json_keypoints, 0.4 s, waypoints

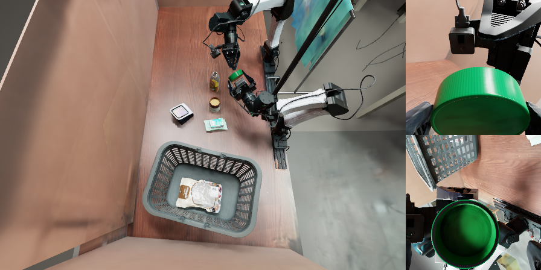R 284 41 331, -10 85 -51, -27 -52 -81, 91. L 265 90 315, 46 -88 10, -80 -36 48, 67. Camera 411 651 1072, 1 -35 -94, -100 0 -1
{"right": {"points": [296.1, -61.5, 393.2, 298.4, 69.8, 376.6, 268.7, 11.6, 286.3]}, "left": {"points": [210.5, 196.5, 302.7, 230.6, 75.0, 336.1, 299.8, 105.7, 294.2]}}

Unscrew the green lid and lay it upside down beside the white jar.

{"right": {"points": [296.9, -60.3, 400.3, 298.6, 71.5, 387.5, 270.0, 15.4, 295.1]}, "left": {"points": [215.3, 200.9, 301.9, 246.0, 83.1, 334.2, 305.1, 112.8, 296.6]}}
